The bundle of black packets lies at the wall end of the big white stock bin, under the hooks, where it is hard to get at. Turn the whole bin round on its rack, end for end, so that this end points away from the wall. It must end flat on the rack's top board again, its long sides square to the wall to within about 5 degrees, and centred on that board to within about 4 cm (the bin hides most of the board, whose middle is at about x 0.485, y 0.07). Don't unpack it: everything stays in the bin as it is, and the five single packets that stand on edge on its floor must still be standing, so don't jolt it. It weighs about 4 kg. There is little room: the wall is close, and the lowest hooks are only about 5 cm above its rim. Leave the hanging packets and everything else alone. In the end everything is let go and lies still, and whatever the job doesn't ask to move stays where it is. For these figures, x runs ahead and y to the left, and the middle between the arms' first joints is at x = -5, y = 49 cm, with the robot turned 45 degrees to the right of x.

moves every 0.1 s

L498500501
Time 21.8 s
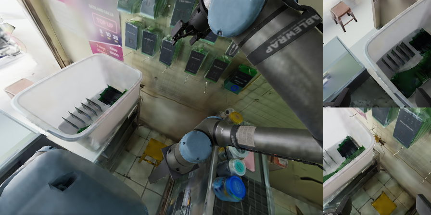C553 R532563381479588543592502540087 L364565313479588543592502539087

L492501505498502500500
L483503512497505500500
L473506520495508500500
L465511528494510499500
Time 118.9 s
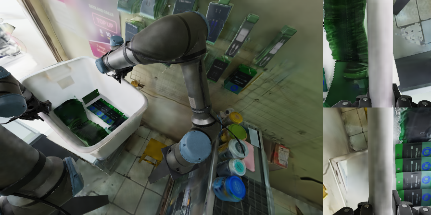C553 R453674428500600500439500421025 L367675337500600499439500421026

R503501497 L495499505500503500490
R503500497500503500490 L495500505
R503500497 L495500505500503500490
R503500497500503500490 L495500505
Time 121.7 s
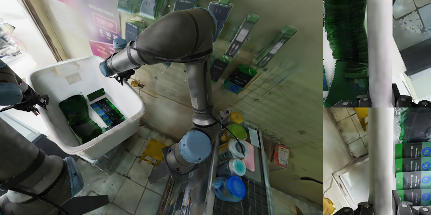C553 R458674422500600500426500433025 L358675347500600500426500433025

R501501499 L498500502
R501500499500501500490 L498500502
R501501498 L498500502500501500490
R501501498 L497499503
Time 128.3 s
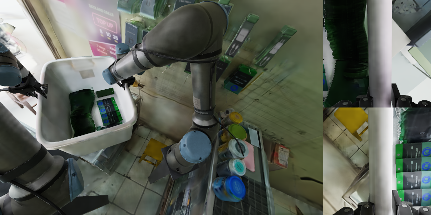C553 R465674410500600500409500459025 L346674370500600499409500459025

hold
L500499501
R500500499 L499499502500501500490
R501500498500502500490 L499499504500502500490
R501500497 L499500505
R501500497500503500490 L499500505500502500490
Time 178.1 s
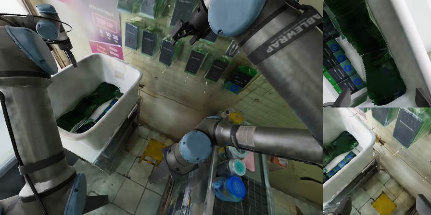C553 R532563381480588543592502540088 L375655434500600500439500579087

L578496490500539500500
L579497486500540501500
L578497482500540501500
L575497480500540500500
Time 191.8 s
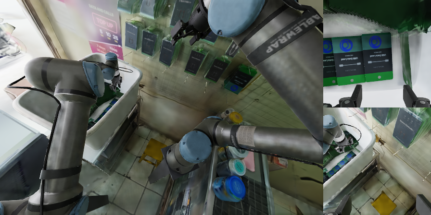C553 R532563381480588543592502540088 L440709438501600501539498592059

L504511510502498500500
L504512511
L504513510502498499500
L504513510
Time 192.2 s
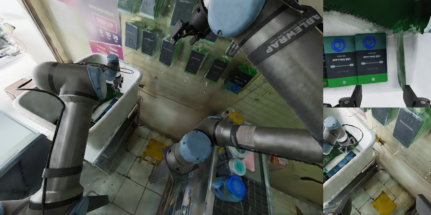C553 R532563381480588543592502540088 L441713441501600503537496593060

L504511509501498499500
L503511509502498500500
L504512508
L503514509502498500500
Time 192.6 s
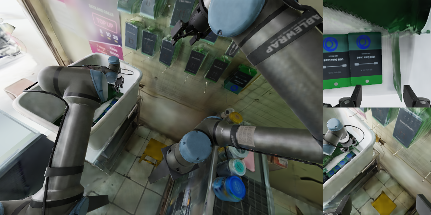C553 R532563381480588543592502540088 L443718444502600505535494594060

L503513509
L503514508502498499500
L504511508
L503512507
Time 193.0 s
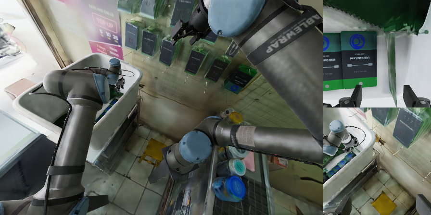C553 R532563381480588543592502540088 L444722447502600507533492594060

L502511506501499500500
L502512504501498500500
L502510505
L502509505501499499500
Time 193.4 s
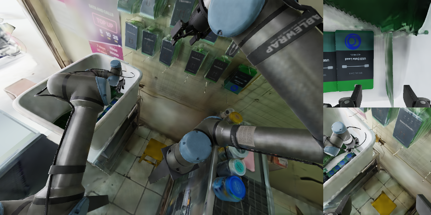C553 R532563381480588543592502540088 L445726449502600508531491595060

L501508504
L501507503501499500500
L500506504
L500506503501499500500
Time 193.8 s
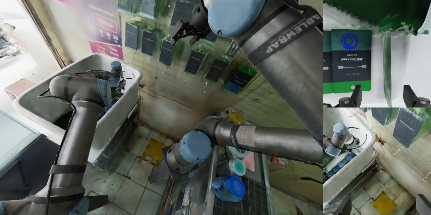C553 R532563381480588543592502540087 L445729450503600509530490595060

L501505503
L500504502
L499504502501499500500
L499504501
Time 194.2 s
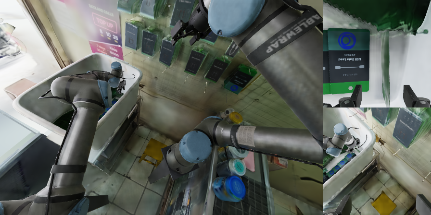C553 R532563381480588543592502540087 L446730451503599510530489595060

L499504501
L499505500
L500503502
L500503502
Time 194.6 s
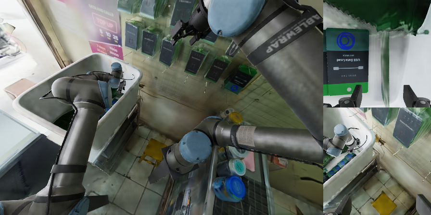C553 R532563381480588543592502540087 L446731452503599511529489595060

L500503501500499500500
L500503500
L500503501
L500503501
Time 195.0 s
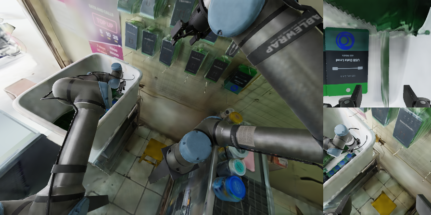C553 R532563381480588543592502540087 L446732452503599511528489595060

L500503501
L500503500501499500500
L500503501
L500503501
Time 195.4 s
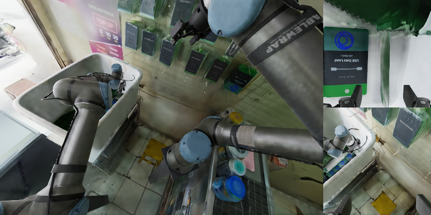C553 R532563381480588543592502540087 L446734452503599512528488595060

L500501502
hold
hold
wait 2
L500505500
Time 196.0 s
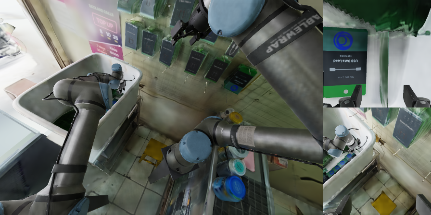C553 R532563381480588543592502540087 L446734453503599512528488595060

L500509501
L501511501
L501510501
L500508501
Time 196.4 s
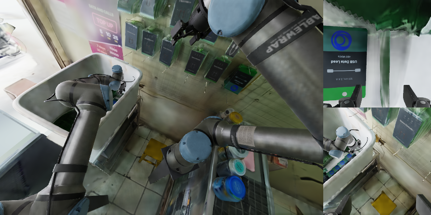C553 R532563381480588543592502540087 L446738453503599512528488595060

L500507501
L500507501
L500507501
L500506501
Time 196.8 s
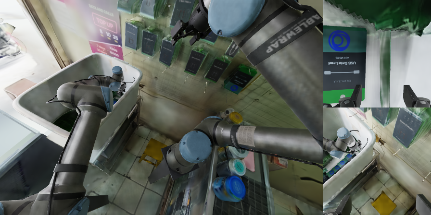C553 R532563381480588543592502540087 L446740453503599512528488595060

L500505500
L500505500
L500504501
L500504501
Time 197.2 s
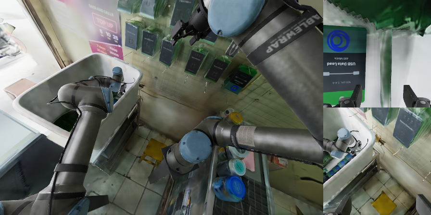C553 R532563381480588543592502540087 L446742453503599512528488595060

L500503501
L500503501
L500502500
L500503500
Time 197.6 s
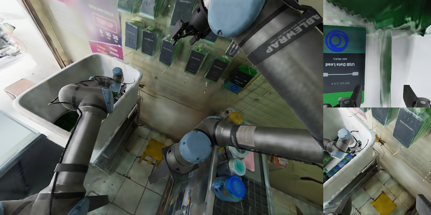C553 R532563381480588543592502540087 L446743453503599512528488595060

L499503500
L499503501
L500502500
L500503500
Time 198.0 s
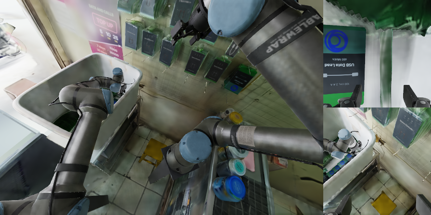C553 R532563381480588543592502540087 L446744454503599512528488595060

L500503500
L500503500
L499502501
L499503501
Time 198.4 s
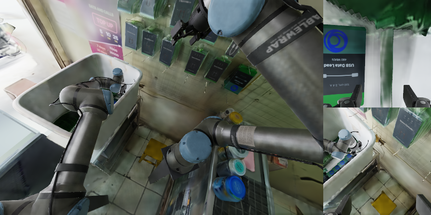C553 R532563381480588543592502540087 L447745454503599512528488595060

L499502501
L499501500500500500460
L500500500500500500460
L500500500500500500460
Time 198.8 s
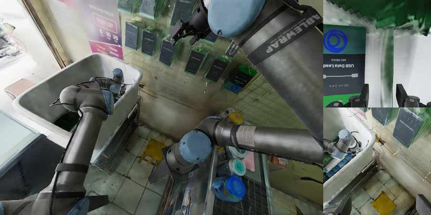C553 R532563381480588543592502540087 L447745454503599511528488595033

L499499500500500500460
L499500500500500500475
L500500500500500500483
L500498501500500500492
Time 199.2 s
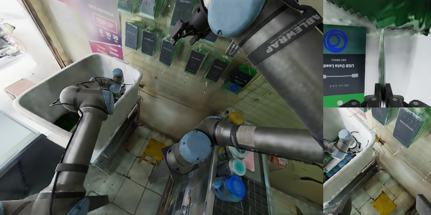C553 R532563381480588543592502540087 L447745453503599511528488595009

L500499501500500500492
L500499500500500500492
hold
hold
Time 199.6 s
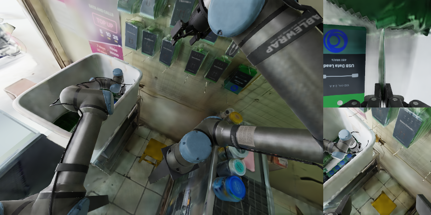C553 R532563381480588543592502540087 L447745453503599511528488595009

hold
hold
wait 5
L502495498
L504490496499502500492
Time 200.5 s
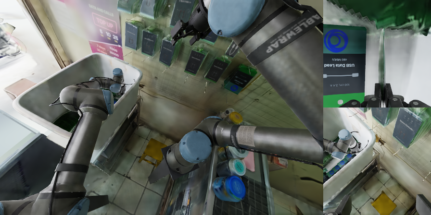C553 R532563381480588543592502540087 L447744453503599511528488595009

L504490497
L503489497498503501492
L502488496
L501484496498502501492
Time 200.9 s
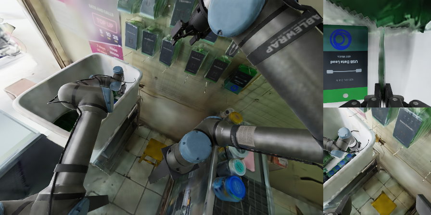C553 R532563381480588543592502540087 L447740452503600509530491595009

L501484496498502500492
L501486497498502501492
L501486497498502501492
L500486497498502501492
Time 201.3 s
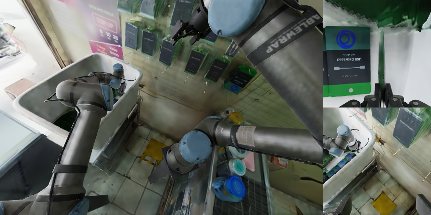C553 R532563381480588543592502540087 L447734451502600507533493594009

L500485496498503500492
L499484496498503501492
L499487497
L498486497499502501492
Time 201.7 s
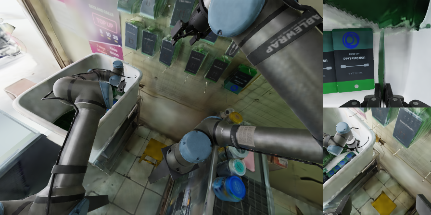C553 R532563381480588543592502540087 L447729450501600504535496593009

L499486496499502500492
L498484496498503501492
L497485496498502501492
L497487497498502501492
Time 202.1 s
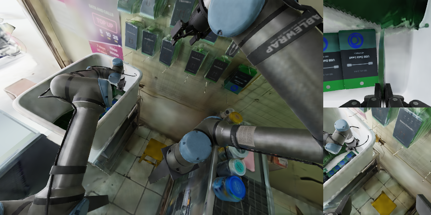C553 R532563381480588543592502540087 L446723448501600502538498592009

L498486498498502500492
L497486497498502501492
L497487499
L498493499
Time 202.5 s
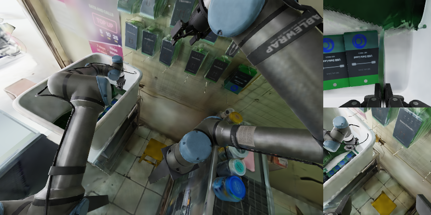C553 R532563381480588543592502540087 L445719447500600500540500592009

hold
hold
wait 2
L498499497500497500492
L495497493500492500492
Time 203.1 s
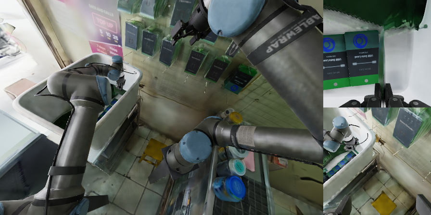C553 R532563381480588543592502540087 L445719446500600500538500592009

L492496489500487500492
L491495488500485500492
L491496488500485500492
L491496488500485499492
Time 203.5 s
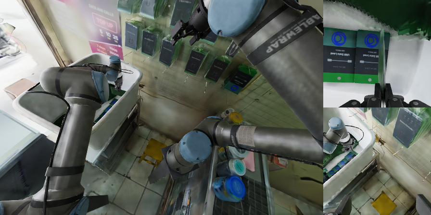C553 R532563381480588543592502540087 L442717442499600500521500598009

L491496488500485499492
L491496488500486500492
L490496488500486500492
L489497488500485500492
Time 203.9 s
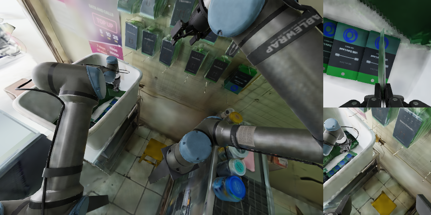C553 R532563381480588543592502540087 L438716437500600500503500600009

L489497488500485500492
L490498489500485500492
L489498489500485500492
L488498489500485500492
